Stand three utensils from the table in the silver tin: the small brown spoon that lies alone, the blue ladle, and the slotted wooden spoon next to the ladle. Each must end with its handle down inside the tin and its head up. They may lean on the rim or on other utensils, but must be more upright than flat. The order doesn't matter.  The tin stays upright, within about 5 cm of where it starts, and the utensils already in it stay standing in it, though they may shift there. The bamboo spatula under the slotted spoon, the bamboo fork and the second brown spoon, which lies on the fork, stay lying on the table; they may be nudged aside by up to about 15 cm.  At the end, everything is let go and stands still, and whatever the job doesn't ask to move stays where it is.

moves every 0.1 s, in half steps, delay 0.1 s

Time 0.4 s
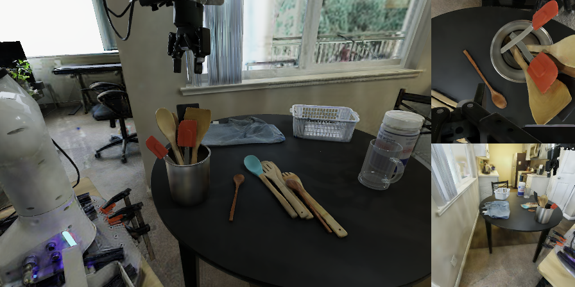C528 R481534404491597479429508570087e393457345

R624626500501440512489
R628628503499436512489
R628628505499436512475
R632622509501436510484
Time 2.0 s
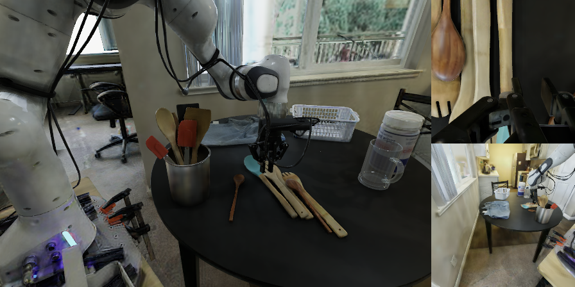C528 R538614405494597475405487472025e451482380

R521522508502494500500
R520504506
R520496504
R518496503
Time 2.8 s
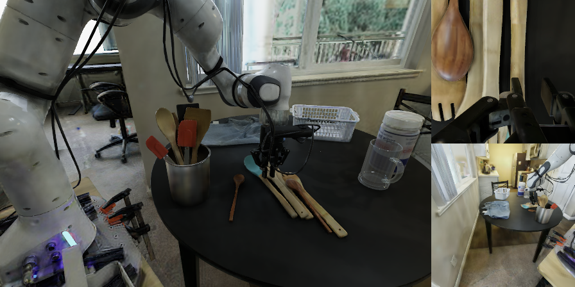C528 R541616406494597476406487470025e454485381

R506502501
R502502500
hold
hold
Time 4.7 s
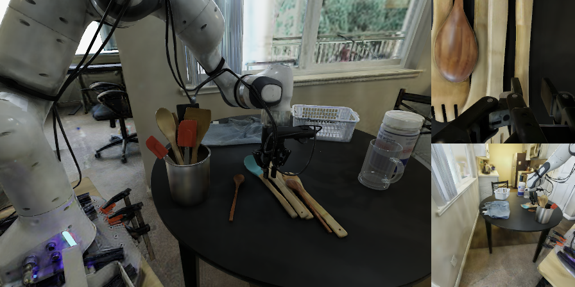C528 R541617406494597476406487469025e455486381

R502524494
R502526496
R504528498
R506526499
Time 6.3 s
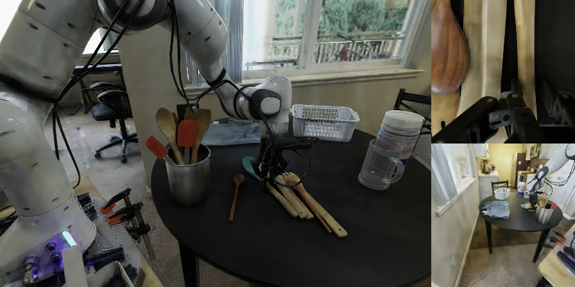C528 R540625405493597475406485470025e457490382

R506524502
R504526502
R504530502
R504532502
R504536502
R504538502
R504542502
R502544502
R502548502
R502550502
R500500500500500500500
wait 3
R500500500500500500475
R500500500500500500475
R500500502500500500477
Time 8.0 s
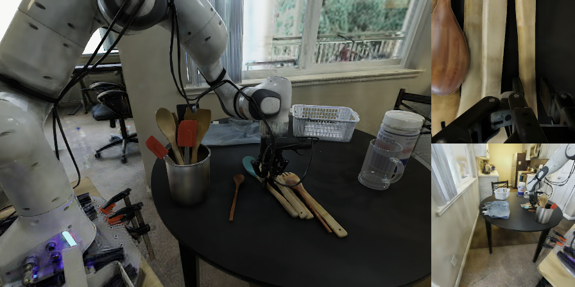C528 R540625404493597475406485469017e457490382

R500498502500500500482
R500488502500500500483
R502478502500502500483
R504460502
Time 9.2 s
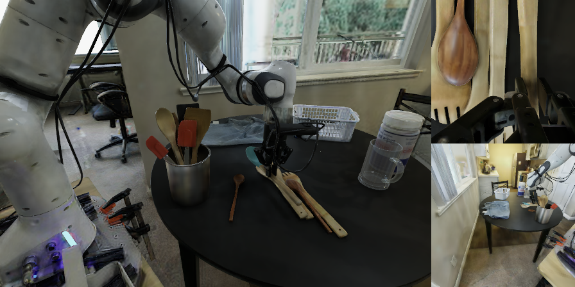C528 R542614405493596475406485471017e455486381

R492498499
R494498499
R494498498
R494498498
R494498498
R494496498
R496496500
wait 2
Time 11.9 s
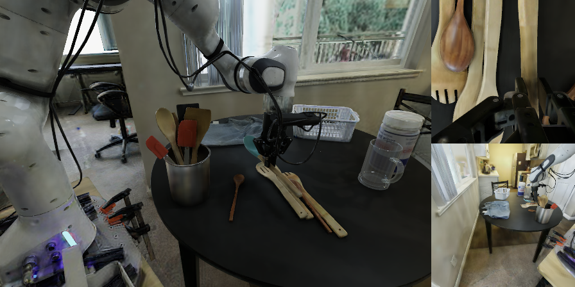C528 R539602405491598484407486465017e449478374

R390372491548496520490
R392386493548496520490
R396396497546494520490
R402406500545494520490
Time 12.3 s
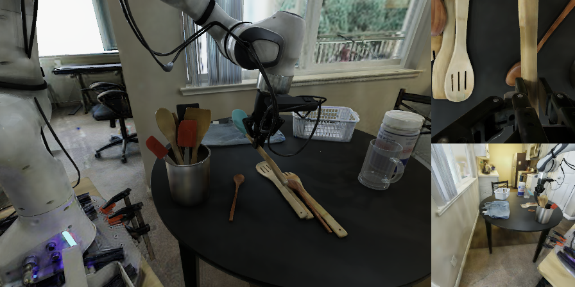C528 R528584403483598506409487460017e436467364

R405410504545494518490
R411412507545494518490
R415414507545496518490
R417414505545496516490
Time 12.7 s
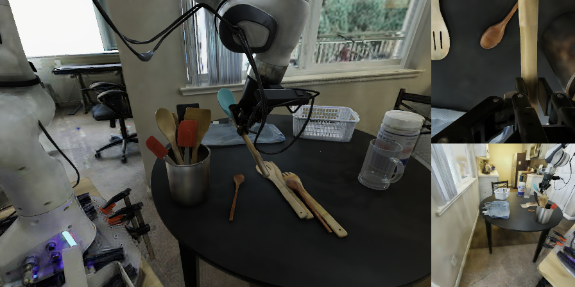C528 R516571401475594525412488454017e426461358

R421414505547496516490
R421414505547496516490
R421414505549496516490
R421416505551496518490
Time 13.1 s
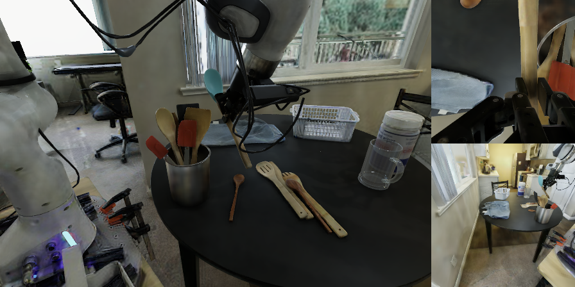C528 R505560401467585541414491449017e418459354

R421416505551496518490
R419418505555496519490
R419418507557496519490
R417424507560496521490
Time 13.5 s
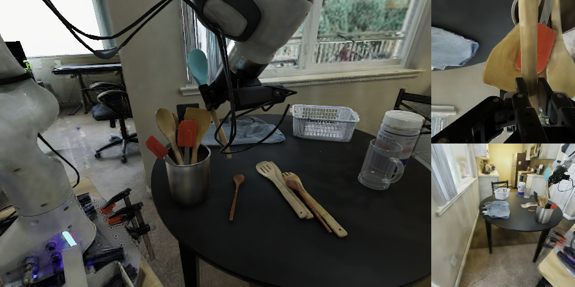C528 R493550399458570557417495445017e412458351

R415428505562498521490
R423448506558498521490
R433466504557498519490
R457504504543500514490
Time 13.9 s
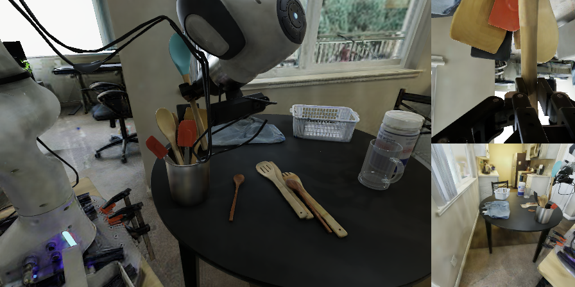C528 R481544399449548571419501442017e410457349

R480538504533502511490
R502564504523502508490
R516576505518502505490
R528582504512504503490
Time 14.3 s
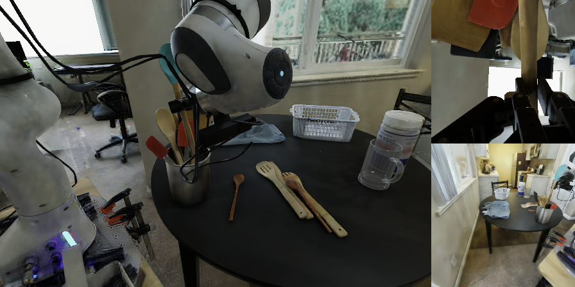C528 R475551398446536576420505441017e414458349

R532584505510506503490
R532580505508506503490
R532576505508506501490
R534570505508504501490
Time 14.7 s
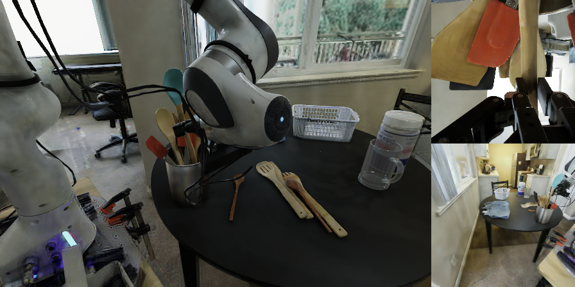C528 R475564397446534577420505441017e425461350

R536568505506504501490
R538562505506504501490
R540558505506504501490
R538550507506504501490
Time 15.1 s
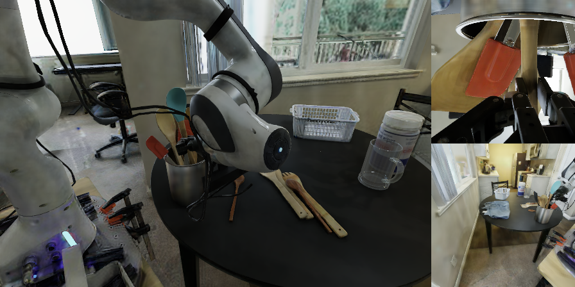C528 R476576396446534577419505441017e434464351

R536544507504504500490
R533534509
R531526509
R529516510e529516494
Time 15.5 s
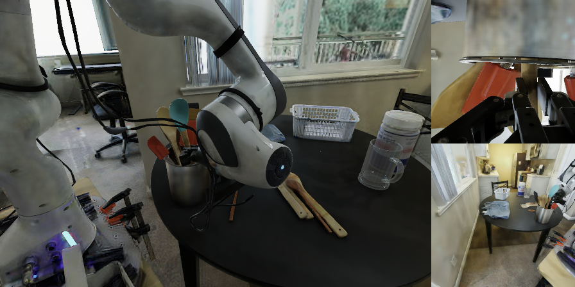C528 R477583395446533577419505441017e440467352

R529508510504504500490e523514492
R527502510504504500490
R525498508504504500490
R523498508
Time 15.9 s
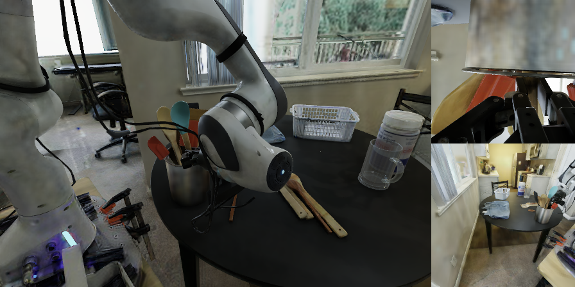C528 R478584396446533577419505441016e441468351

R523496508
R521498508
R518498505
R512498503
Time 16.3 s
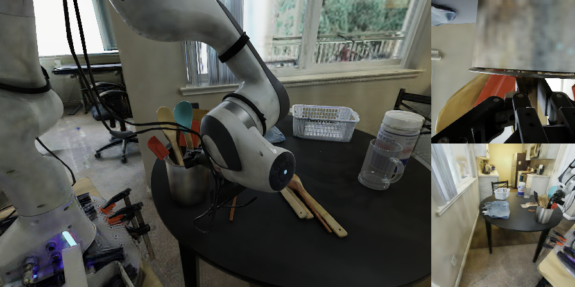C528 R480584396447533578419506442016e442469351

R506496501
R502494500
R498494500
R498494500
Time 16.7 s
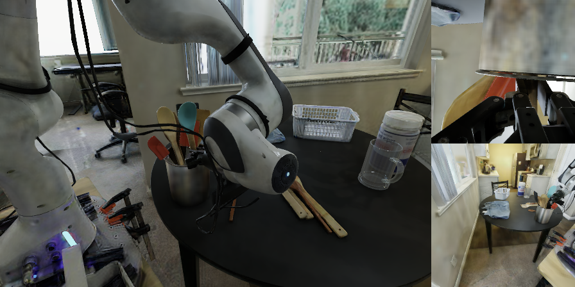C528 R481585397447533579418506443016e443469351

R496494500
R496496502
R496498502
R496498500
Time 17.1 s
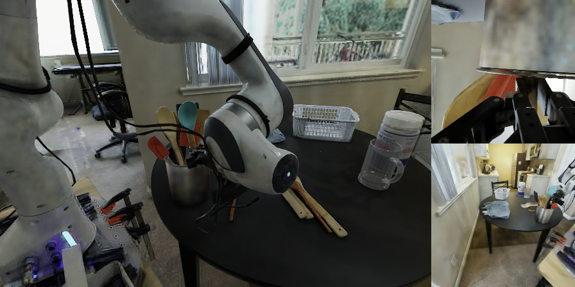C528 R481584397447532579418507443016e443469351

hold
R498498500500500500522
R498498500500500500522
R498498500500500500522
R500500498500500500514
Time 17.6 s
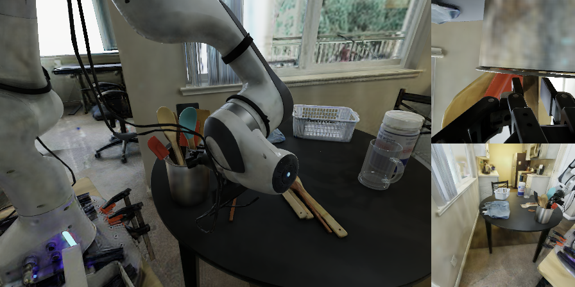C528 R481584397447532579418506443028e443469351

R507496489500500500505
R514492479
R534482453498500500500
R552474430494500498500e507506468
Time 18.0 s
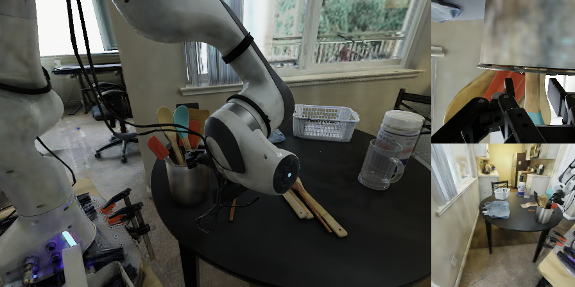C528 R482583396448531579418507443038e443469350

R570480430482502495500e498500472
R584488437473504490500
R597504472455508482500
R608518503440512473500
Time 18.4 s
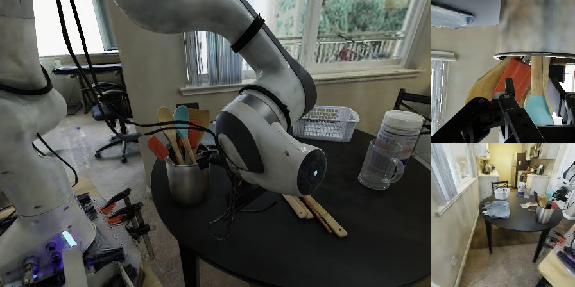C528 R493579387453538580415506447038e442469347

R612530531426514468500
R611532545421516465500
R608538551421518463495
R608542551421518463495
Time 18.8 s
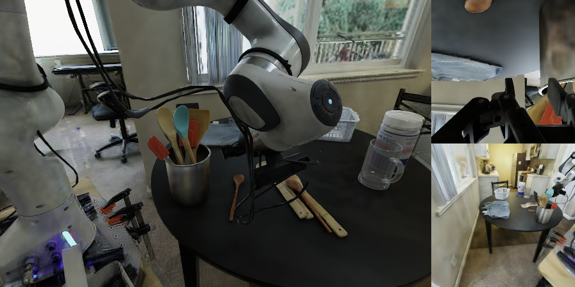C528 R511583391468568566411502455037e437466351

R606552547423520463495
R607558543423520463500
R611568545427520464500
R616576548429520464500
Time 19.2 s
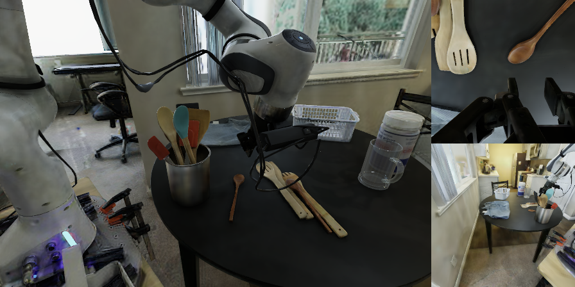C528 R527589399489593536407502464032e435465359

R615596546437518467500
R611612541444516471500
R590616528460510479500
R575612518471504484500
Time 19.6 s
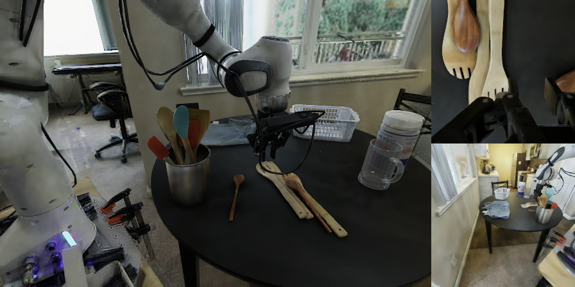C528 R539600406505600506404506473032e441471369

R558586507483500489500
R544562502489498491500
R534532503493496493500
R526514504495496494500
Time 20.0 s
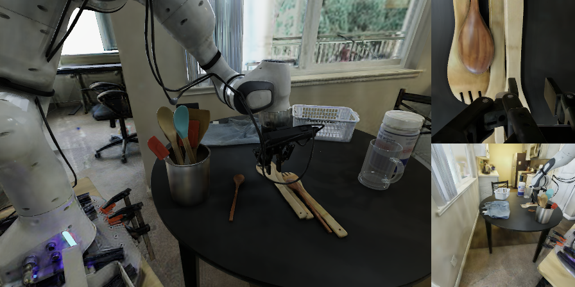C528 R545613407508600498403507476032e449479376

R520506506495494494500
R516504505495494494500
R514506505495494494500
R512508505495494494500
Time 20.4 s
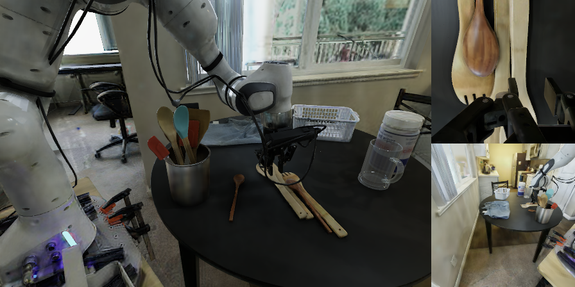C528 R546613407509600498403508476032e450480377

R510508505496496496500
R508508505
R506506502
R506502501
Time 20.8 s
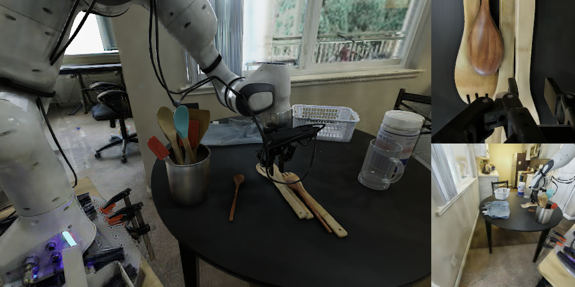C528 R547614407510599496404509474032e450480378

hold
hold
hold
hold
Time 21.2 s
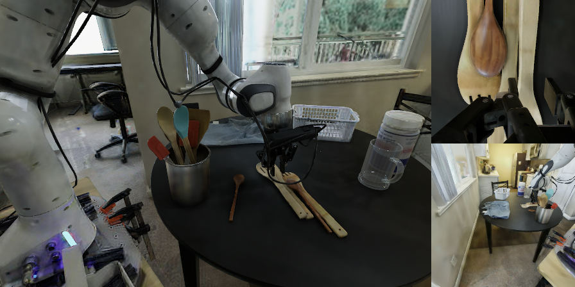C528 R548614407511599496404510474032e451481378

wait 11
R498508498
R498518498
R498528498
R500536498
R504540498
R508542501
R510538503
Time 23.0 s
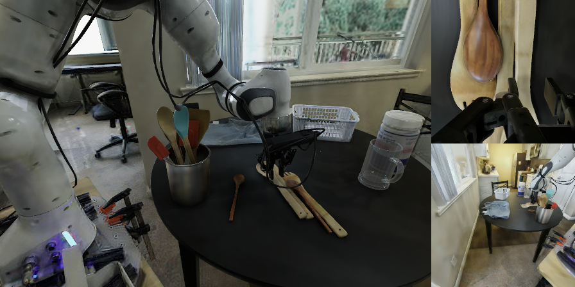C528 R547618407510599495404508474032e452483379

R512534505
R511526507
R513522507
R513518509
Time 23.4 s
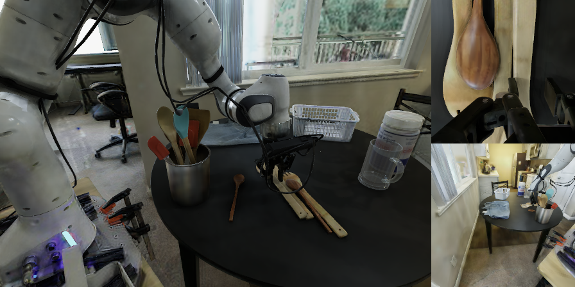C528 R547622406510599495404508473032e453484380

R513516509
R511518509
R511522509
R511524509
R511526509
R511528509
R511530507
R509530507502500498468
R509530507502500498468
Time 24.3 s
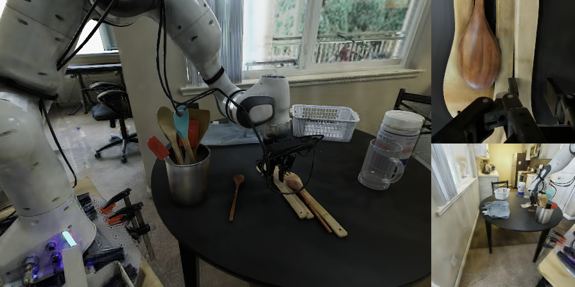C528 R548622406511599495404509473030e454485380

R507530507502502500471
R506528504502502500480
R502514504502502500489
R502500504
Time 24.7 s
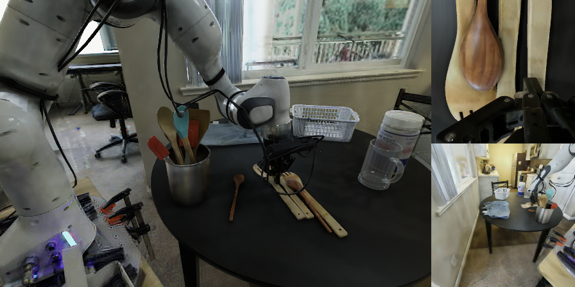C528 R548623407511599495404509474001e454486380

R498476504
R496452504
R494434503
R490422501
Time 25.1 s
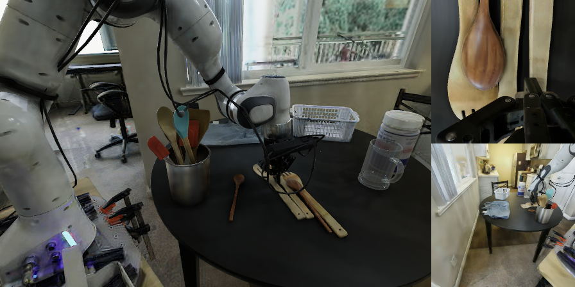C528 R549621407512599496404510474000e453485380

R486434499
R484454495
R483474493
R481486490
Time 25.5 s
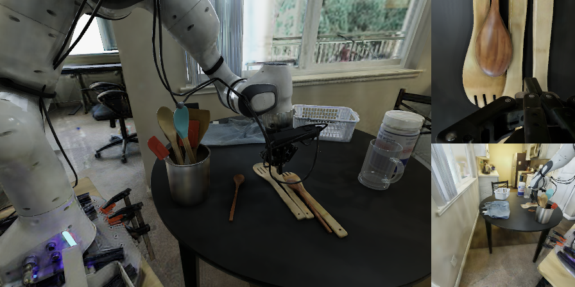C528 R550614408512599497404511474000e451482379

R481490490
R483490493
R484488495
R488488497
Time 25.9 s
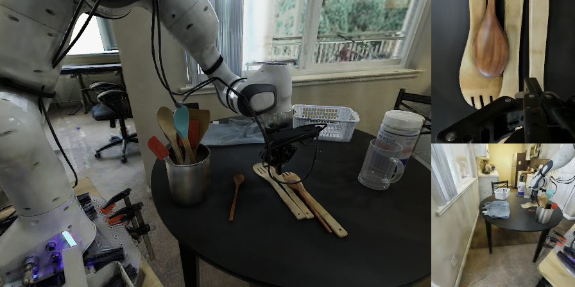C528 R549614407511599496404510474000e451481379

R492490497
R496494500
hold
hold
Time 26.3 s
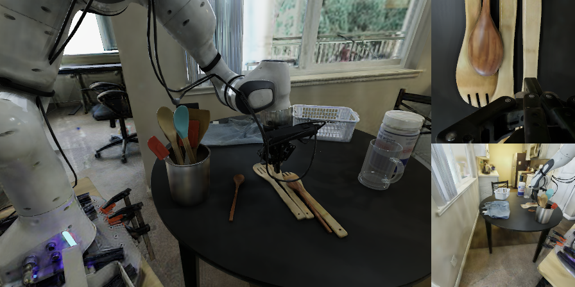C528 R547612407511599496404510474000e449480378

R502504500
R504504500
R504504502
R504504502
R504504502
R504504502
R504504502
R504504502
R504504502
R504504502
R504502502
R504502502
R506500502
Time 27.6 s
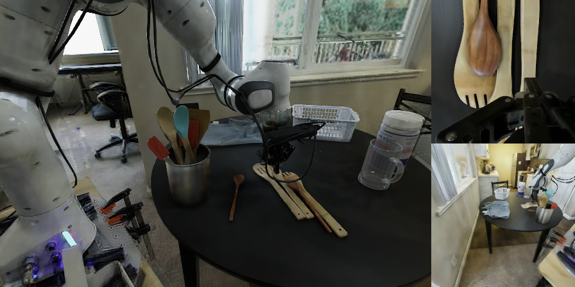C528 R547612407511599496404509474000e449480378

R506500502
R506500502
R502506498502498498528
R497514492504496496528
R495524488506496497525
R489528485506494497516
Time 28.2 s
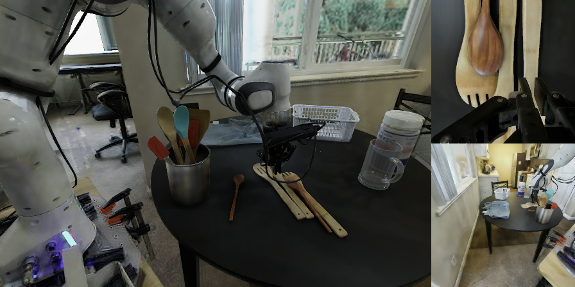C528 R547613407512599496404510475015e450480378

R487528483506494497508
R487524487506494497500
R487520491506494499500
R489518493506496499500
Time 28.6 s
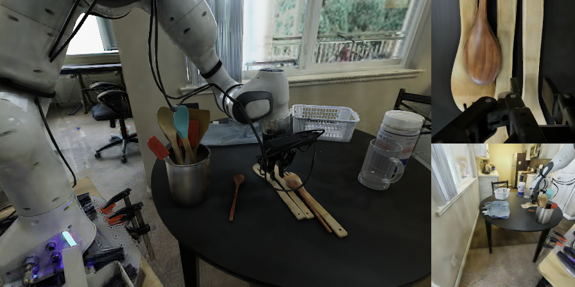C528 R547617405513599498404512474028e451481378

R490512495504496498500
R490512495
R490512497
R490510497
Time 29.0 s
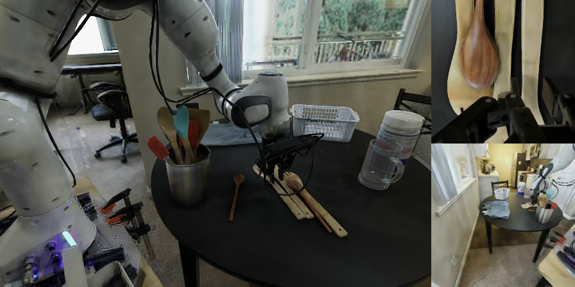C528 R547620405514599499404513474028e452482378

R490506497
R492502497
R492500497
R492498497
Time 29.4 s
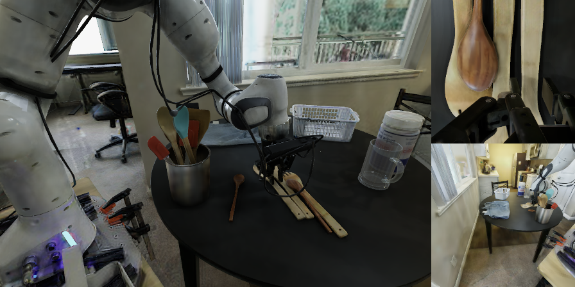C528 R547621405514599499404513474028e452483378

R492498497
R492498495
R492496497
R494494499
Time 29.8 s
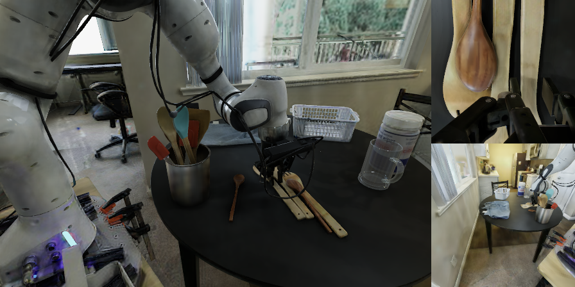C528 R547621404514599500405514473028e453483378

R494492501
R496492502
R498494500
hold
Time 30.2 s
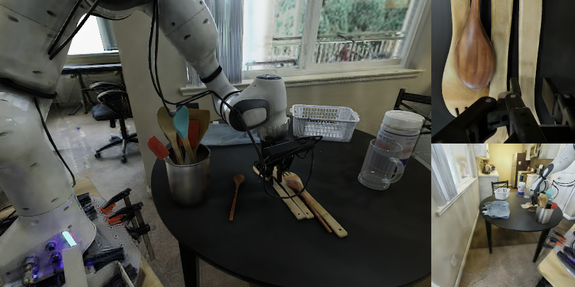C528 R546621405514599501405514472028e452482377

hold
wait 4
R502512498
R502520496
R504528496
